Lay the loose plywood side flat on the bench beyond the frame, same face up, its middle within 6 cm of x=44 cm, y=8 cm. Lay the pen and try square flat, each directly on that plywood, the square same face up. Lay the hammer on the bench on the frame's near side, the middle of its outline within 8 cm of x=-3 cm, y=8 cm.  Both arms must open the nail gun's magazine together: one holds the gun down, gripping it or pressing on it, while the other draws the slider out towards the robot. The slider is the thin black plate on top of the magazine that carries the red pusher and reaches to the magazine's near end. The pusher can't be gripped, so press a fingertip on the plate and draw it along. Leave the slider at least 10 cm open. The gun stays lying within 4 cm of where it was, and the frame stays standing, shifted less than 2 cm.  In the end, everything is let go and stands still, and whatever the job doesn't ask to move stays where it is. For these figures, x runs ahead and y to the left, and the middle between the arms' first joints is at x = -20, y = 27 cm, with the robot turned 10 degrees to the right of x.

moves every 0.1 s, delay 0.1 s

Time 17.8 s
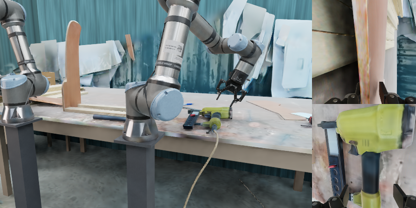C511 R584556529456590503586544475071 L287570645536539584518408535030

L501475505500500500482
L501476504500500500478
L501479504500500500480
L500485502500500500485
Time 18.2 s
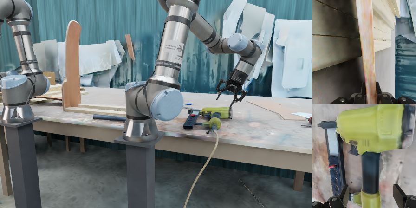C511 R584556529456590503586544475071 L288564647536539584518408535015

L500491502500500500486
L500495501500500500486
L500497501500500500486
L500498500
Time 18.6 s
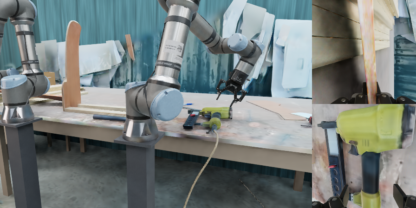C511 R584556529456590503586544475071 L288562647536540584519408535014

hold
hold
hold
hold
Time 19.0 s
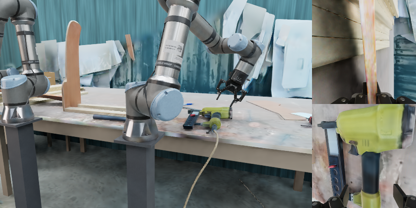C511 R584556529456590503586544475071 L288561647537540584518408535013

hold
L499497500
L499493500
L500482501
L500471502
L503455506
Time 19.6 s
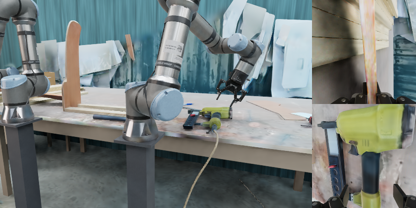C511 R584556529456590503586544475071 L288559647536540584519408535013

L505441509500499499490
L509425517
L513413524499498499490
L517403531498498499490
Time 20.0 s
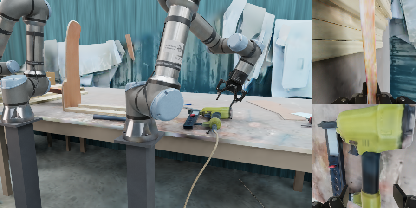C511 R584556529456590503586544475071 L288544650536540584518408535013

L519395536498497498490
L521390539498497498490
L522387541498497498490
L523389540498497498490
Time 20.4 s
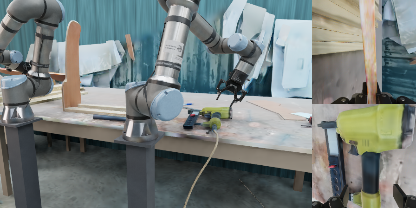C511 R584556529456590503586544475071 L292523657535541584516409537013

L523391540497497498490
L520406534498498499490
L517419529
L512442521499499499490
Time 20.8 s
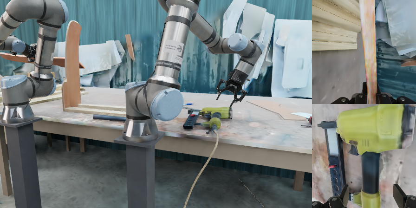C511 R584556529456590503586544475071 L297495668533542584514409540013

L508461514
L505477509
L503488505
L502494503
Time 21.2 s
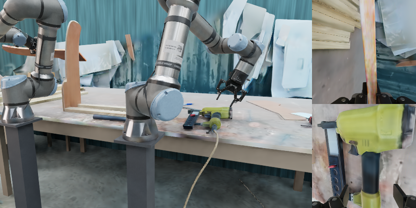C511 R584556529456590503586544475071 L299485671533542584513410541013

L501497502
hold
hold
hold
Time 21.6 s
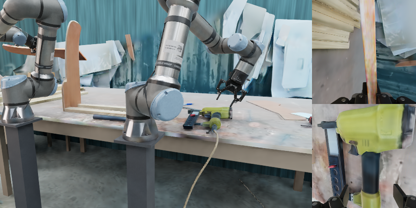C511 R584556529456590503586544475071 L299485671533543584513410541013

hold
L501493502
L502486505
L506465512499499500490
L509447519498498499490
L514424527498498499490
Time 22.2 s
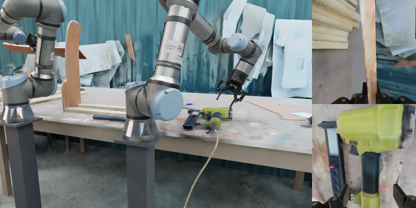C511 R584556529456590503586544475071 L300480673533543584513410541013

L518407533498497499490
L523398536497497498490
L527394537497497498490
L535399533497497498490
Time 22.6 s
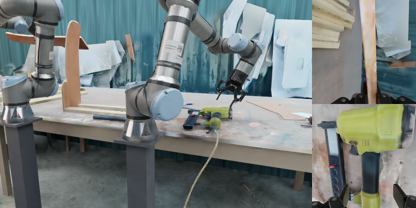C511 R584556529456590503586544475071 L304457681531544584511411543013

L543406529497497498490
L554419521497497498490
L563430515496497499490
L574444507495497499490
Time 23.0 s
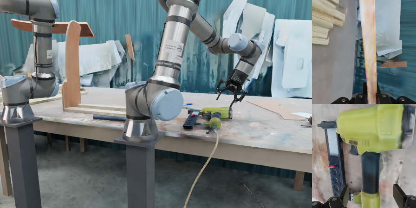C511 R584556529456590503586544475071 L313438688530546584509411546013

L583455501494497499490
L592467494494497500490
L600476489493497500490
L607486483493497500490
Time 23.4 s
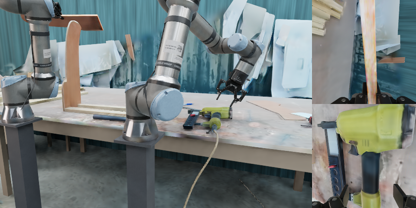C511 R584556529456590503586544475071 L336425688528550582507414550013

L612493479493497500490
L617499476493497500490
L620503473493497500490
L623506472493497500490
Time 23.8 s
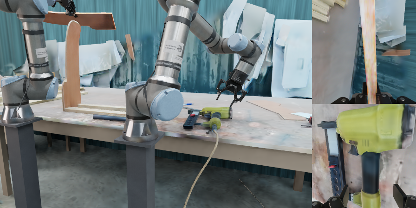C511 R584556529456590503586544475071 L363424684526555579506417556013

L625508470493497500490
L626509470493497501490
L626510469493497501490
L625512469493497501490
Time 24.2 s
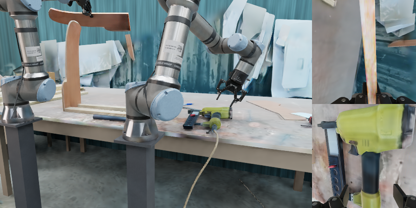C511 R584556529456590503586544475071 L394426677524560576504421561013

L625513469493497501490
L622516470493497501490
L619519471493497501490
L613525472493497500490
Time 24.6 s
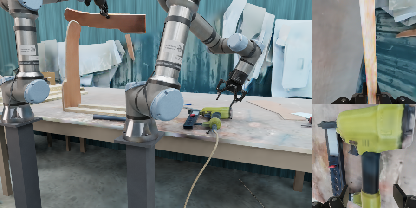C511 R584556529456590503586544475071 L424429670522565573503425566013

L608530474493497500490
L601538476493497500490
L595544478494497500490
L586553480496497500490
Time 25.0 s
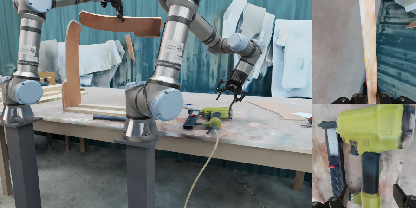C511 R584556529456590503586544475071 L450437665521569569501429570013

L578560482497497499490
L568570485500496498490
L560577488502496497490
L549588491504495496490
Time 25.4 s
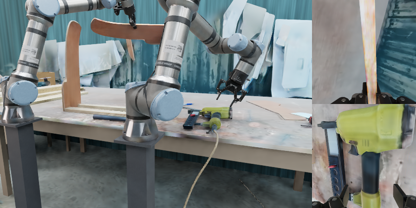C511 R584556529456590503586544475071 L468451660520570569498430571013

L540597493505495496490
L530607495506495495490
L522615497507495495490
L515622499507495495490
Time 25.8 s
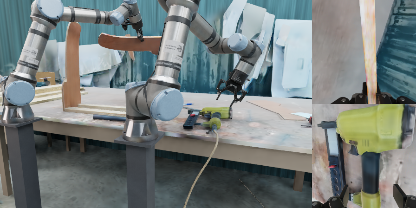C511 R584556529456590503586544475071 L478475659520566573493427568013

L510626500507495495490
L506626500506495495490
L504624500506495495490
L502608500505496496490
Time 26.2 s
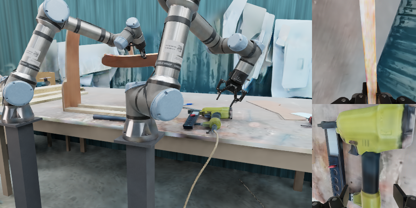C511 R584556529456590503586544475071 L481501659520561577487424564013

L501592500505496497490
L500566500503497498490
L499545500502498499490
L499527500
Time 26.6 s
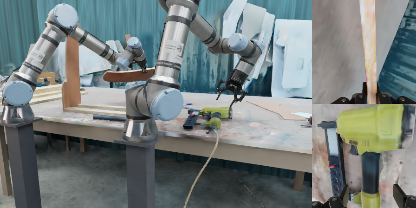C511 R584556529456590503586544475071 L482524659519558580483422560013

L499515500
L499508500
L498505500
L498503501
